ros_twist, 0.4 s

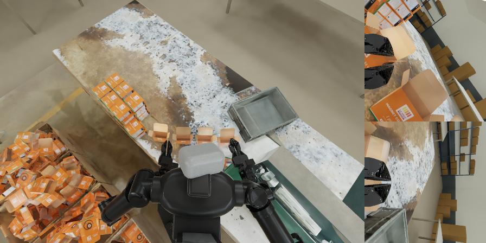R 304 -231 272, 95 25 -20, 25 -97 0, 3. L 316 178 130, 99 -2 -13, -9 -82 -57, 15. Camera -9 51 1334, 37 2 -93, 4 -100 -1

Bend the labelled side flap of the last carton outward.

right_twist: {linear: {x: 0.000, y: 0.000, z: 0.000}, angular: {x: 0.00, y: 0.00, z: 0.00}}
right_gripper: {position: 0.003}
left_twist: {linear: {x: -0.037, y: 0.067, z: 0.048}, angular: {x: -0.58, y: 0.24, z: -0.05}}
left_gripper: {position: 0.060}
